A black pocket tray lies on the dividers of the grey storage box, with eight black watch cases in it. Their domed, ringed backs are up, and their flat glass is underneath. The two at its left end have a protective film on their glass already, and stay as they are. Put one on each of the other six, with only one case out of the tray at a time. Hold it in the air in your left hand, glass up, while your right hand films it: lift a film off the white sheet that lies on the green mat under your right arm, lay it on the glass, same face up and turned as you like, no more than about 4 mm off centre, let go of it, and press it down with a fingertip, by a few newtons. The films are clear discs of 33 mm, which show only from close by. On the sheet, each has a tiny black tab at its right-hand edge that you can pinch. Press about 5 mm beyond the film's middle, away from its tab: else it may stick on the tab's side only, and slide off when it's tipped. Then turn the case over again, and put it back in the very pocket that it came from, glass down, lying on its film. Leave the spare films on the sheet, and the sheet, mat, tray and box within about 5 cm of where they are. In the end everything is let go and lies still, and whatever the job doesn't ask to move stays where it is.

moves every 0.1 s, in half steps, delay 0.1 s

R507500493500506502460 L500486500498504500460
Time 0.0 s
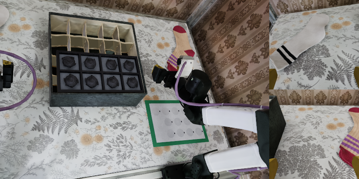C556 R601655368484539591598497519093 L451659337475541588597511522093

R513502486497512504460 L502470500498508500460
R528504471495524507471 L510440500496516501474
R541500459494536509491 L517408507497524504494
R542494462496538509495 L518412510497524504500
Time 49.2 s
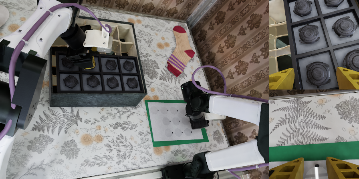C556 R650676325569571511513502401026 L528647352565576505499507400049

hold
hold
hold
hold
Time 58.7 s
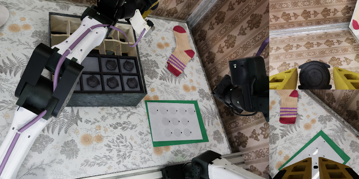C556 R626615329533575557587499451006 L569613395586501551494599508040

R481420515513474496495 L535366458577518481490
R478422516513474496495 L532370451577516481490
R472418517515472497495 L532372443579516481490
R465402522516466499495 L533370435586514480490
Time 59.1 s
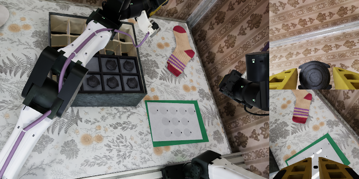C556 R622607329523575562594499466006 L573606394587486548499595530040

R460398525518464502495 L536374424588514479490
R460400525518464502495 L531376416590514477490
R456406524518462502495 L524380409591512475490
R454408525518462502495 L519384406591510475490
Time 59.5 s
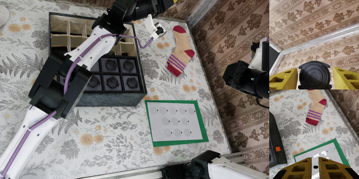C556 R615597332510575565599500485006 L579599388587470538506585553040

R452410525518462502495 L512388398591508475490
R450408527520462504495 L509394394591508473490
R445412528522462504495 L504402387589506473490
R443416529521462506495 L501410382589504473490
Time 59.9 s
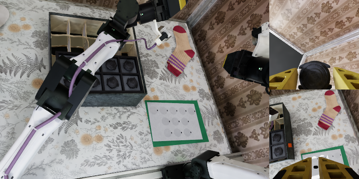C556 R607589335496574567600501505006 L582593380584453526514566574040

R439418531521462506495 L498422379585504472490
R436418534523462507495 L493426374587502471490
R436424534523464509495 L488434377584502470490
R442432533525468509495 L487444383575500472490
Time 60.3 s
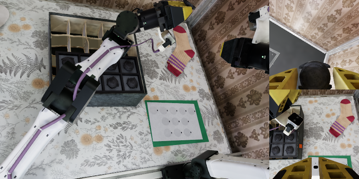C556 R599584338484574566598502522006 L583589371580441513519545587040

R451434531525474509495 L483450393568500475490
R464436525525482509495 L485456411555498480490
R466432528528486512495 L485462420550498484490
R470434529528488512495 L486468426546498485490
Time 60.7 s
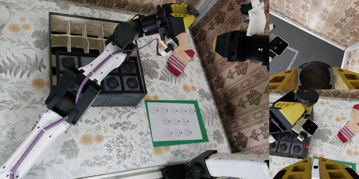C556 R592583340474574562594503535006 L582586362574433500522525595040

R469434531528490512495 L489474431542500486490
R469432535528492512495 L491478435539500487490
R475432534530494512495 L493480442535500489490
R477432532530496514495 L491476441535500489490
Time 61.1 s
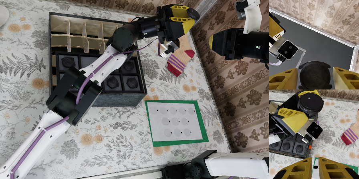C556 R590583341471574560592504540006 L582586359572431496522518596040

R477432532530496514495 L490472439537500487490
R477432532530496514495 L490472439535498489490
R479434533530498512495 L491474443533498490490
R481432533530498512495 L494476448528498491490
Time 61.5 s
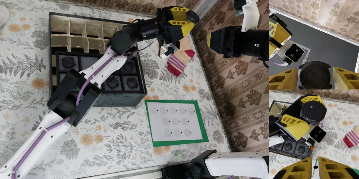C556 R588582342468574559590504543006 L582588357571430493522513597040

R484432529530500512495 L489450443533500490490
R486432530528500512495 L487448444531500490490
R488434528528502512495 L488448447531500490490
R489434526528502512495 L488450449529500489490
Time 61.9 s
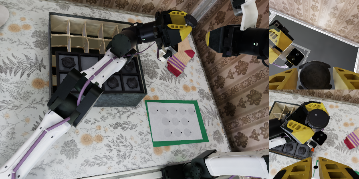C556 R587582342467573560589504544006 L582590357571430493522512597040

R491436525528502512495 L487450451529500489490
R491436525528502512495 L491460453526500491490
R493442525526502511495 L494470460522500494490
R494454519521502508495 L498492477513500496490
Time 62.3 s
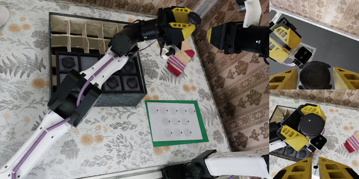C556 R586579343465570563589504545006 L581584353568428486522503597040

R497470514513502505495 L500498492
R500482508509502504495 L498498500
R503492507 L499504504
R504500503 L500508508
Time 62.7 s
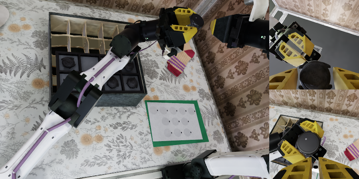C556 R585574346462563568589505546006 L580582349567428482522497597040

R506504499 L502508509
R507506497 L502508509
R505508497 L500506508
R505506497 L502502509
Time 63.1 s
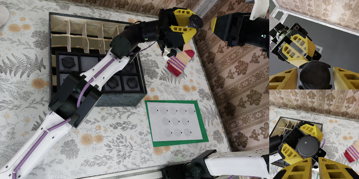C556 R585573346462563568589504545006 L580583349567428482522496597040

R505506497 L501500506
R503502496 L501500506
R503502496 L501500506
L499496504
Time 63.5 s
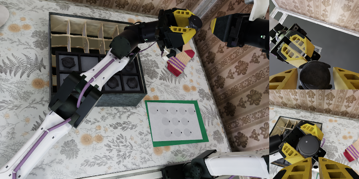C556 R585574346463563568589504545006 L581584350567428482522497597040

L498492502
L498492502
L498488500
L495482495
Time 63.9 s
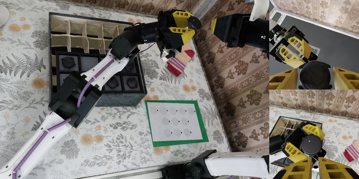C556 R585574346463563568589504545006 L581586351568429484522500597040

L495482493
L494482491
L496482491
R484506517502496500495 L493482493
R471508531504494501495 L493482493
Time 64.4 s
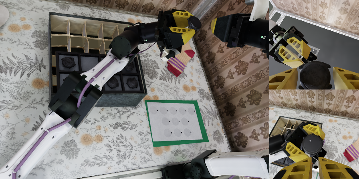C556 R585574346463563568589504545006 L582586351568429484522500597040

R463506542507492504495 L493482493
R467500540507492504495 L495482493
R465506544505492503495 L495484493
R465510542504492503495 L497488495
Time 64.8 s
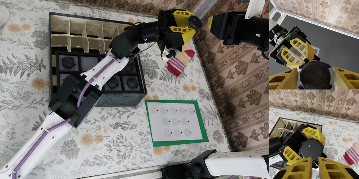C556 R584575348462562569589503546006 L581584350568428483522499597040

R464512540503492505495
R464512536501492504495 L502504502
R465510534501492504495 L502504502
R467508532501492504495 L502504502
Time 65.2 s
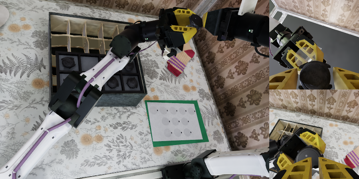C556 R581576352462561570588502547006 L581583350567428483522497597040

R467508532501492504495 L501504504
R467508530501492504495 L501504504
R470508527499492504495 L502504502
R473508521500494502495 L502504502
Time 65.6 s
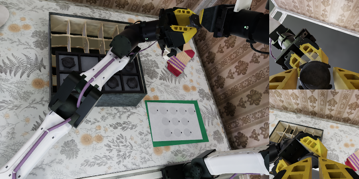C556 R580577355461560570588502548006 L581583350568428483522498597040

R476506518500494502495 L500504502
R478502516501494504495 L500504502
R479502514501494504495 L500504502
R479502514501494504495 L502504502
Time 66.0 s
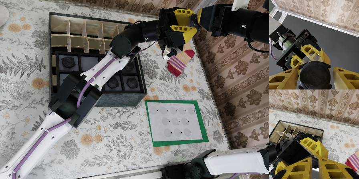C556 R579577355460560569588502548006 L581583350568428483522498597040

R481506513 L500504502
R486506509 L500504502
R491504504 L500504502
hold
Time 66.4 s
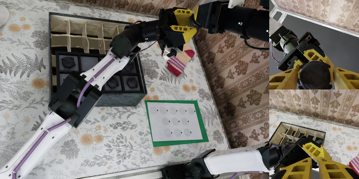C556 R577577357458559569587503550006 L581583350568428483522498597040

hold
hold
R502500498498500498495
hold
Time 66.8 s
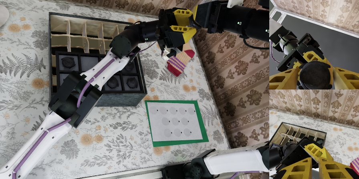C556 R576577357458559568586504550006 L581584351568428484522499597040

L498498498
R503498496 L499498496
R505496497498502498514 L499498496
R505496497498502500511 L499496496
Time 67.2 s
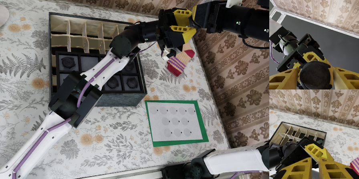C556 R576578357458560568586503551008 L581585351568429484522500597040

R505498497498502500508 L497492495
R505500497 L497492495
R505500497 L497492495
R504498499 L497494495
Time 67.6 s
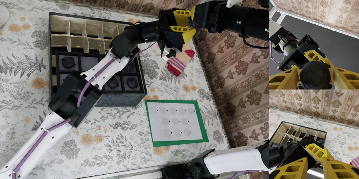C556 R576578357458560568586503551017 L581584351568428484522499597040

R504490501502502500500 L498496498
R502482502504502503500
R502478502505502503500
R502480500505502503500 L501508504
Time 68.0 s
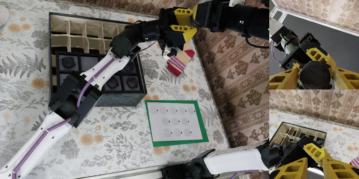C556 R577576357457559568586503551017 L581583350567428482522497597040

R508490491504502503521 L503510505
R511496484502502502521 L503510505
R515498478502502500511 L503510505
R517498477 L503510505
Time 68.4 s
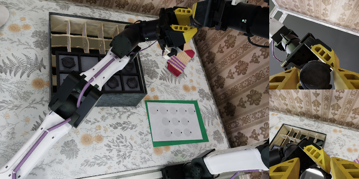C556 R577574356457558569586503551037 L580583350567428482522497597040

R517502477 L503508505
R517508477500502500500 L502504502
R515516478498502500500
R514516482498502500500
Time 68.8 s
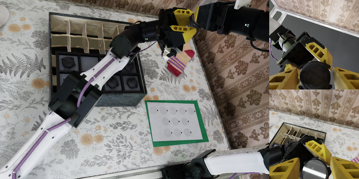C556 R578575354457559569586503551037 L581583350568428483522498597040

R511510486
R510502490
R508498489
R508498489
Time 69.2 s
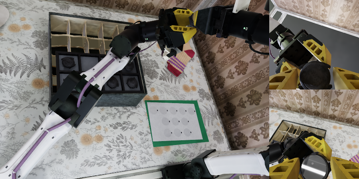C556 R578577353458560568586503551037 L581583350568428483522498597040

R508498489
R508498489
R507496493
R504496499
hold
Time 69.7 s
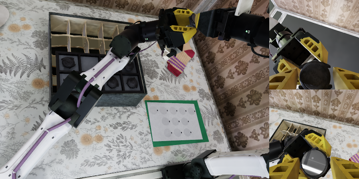C556 R580576351458559568586503551037 L581583350568428483522498597040

R499500506
R499498506
R499498506
R499496506 L502504502
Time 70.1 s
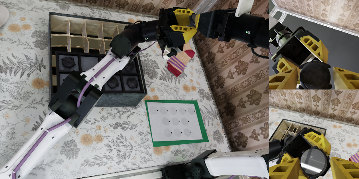C556 R580577351458559568586503551037 L581583350567428483522497597040

R499498504 L502504502
L502504502
L502504502
L502504502
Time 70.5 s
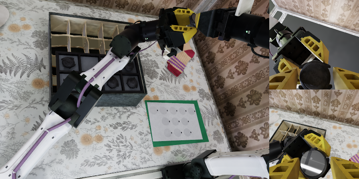C556 R579576352457559569586503550037 L581583350567428483522497597040

L502504502
L502504502
L502504502
L502504502
L502504502
L502504502
L502504502
L502504502
L502504502
R498506498498498498463 L502504502
R499510494496498497463 L502504502
R499512494495498497485 L502504502
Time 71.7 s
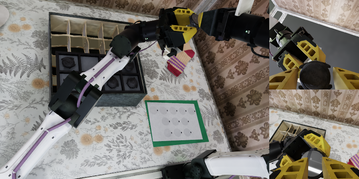C556 R580577352458559569586503550007 L581583350567428483522497597040

R499514494 L502504502
R499514494495498497500
R499518494495498497500 L502504500
R499518494495498497500 L502506500
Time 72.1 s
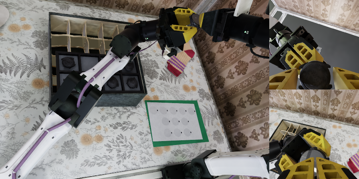C556 R580577352458559569587503550000 L581583350567428483522498597040

R499520494493498496500 L500504502
R498522491493498496500
R498524491491498496500
R500526492491498494500
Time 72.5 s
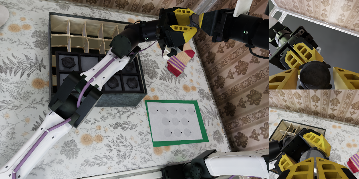C556 R580578352458559569587503550000 L581583350567428483522498597040

R498530491489498494500
R498532491489498494500
R498532489489498494500
R496534489487496495500 L499498496
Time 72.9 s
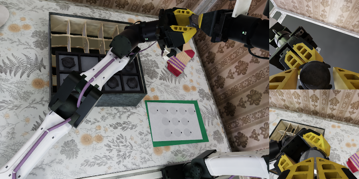C556 R580579353460560569587502549000 L581584351568428484522499597040

R496534487487496495500 L499494496
R497534485487496495500 L497492493
R497534485487496495500 L495490495
R497538485485496493500 L497490495
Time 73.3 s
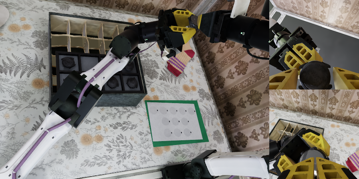C556 R580579353460560569587502548000 L581585351568429484522500597040

R497540485483496493500 L497490493
R497542485483496493500 L497490493
R495546485481494492500 L497490495
R500500500500500500500 L495490495
L497490495
L497492493
